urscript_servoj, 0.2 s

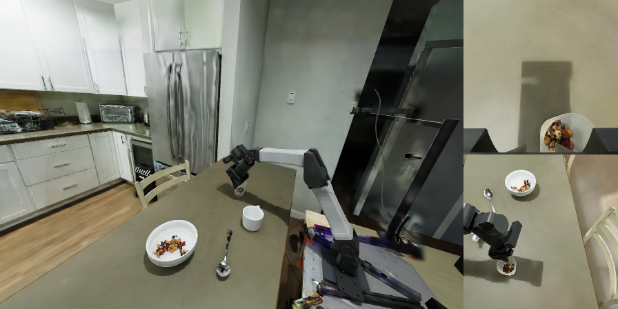R joints -13 126 115 -44 9 -4, 510 -144 76, 51 -28 -81, -25 -95 17, 36. Camera 250 560 532, 38 -86 -34, -90 -43 8
servoj([-0.2198, 2.2078, 2.0068, -0.7670, 0.1573, -0.0678])
rq_move(132)

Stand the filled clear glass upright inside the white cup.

servoj([-0.2198, 2.2036, 2.0118, -0.7458, 0.1538, -0.0653])
rq_move(152)
